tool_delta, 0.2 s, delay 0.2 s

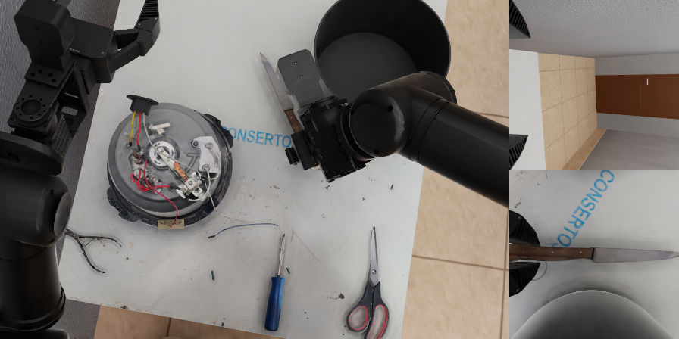R 87 974 239, -7 98 16, 92 0 40, 19. L -173 733 405, 28 26 92, 96 0 -29, 94. Camera 1023, 0 98 21, 100 0 0

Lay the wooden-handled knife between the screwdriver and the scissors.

R462487492498499510481
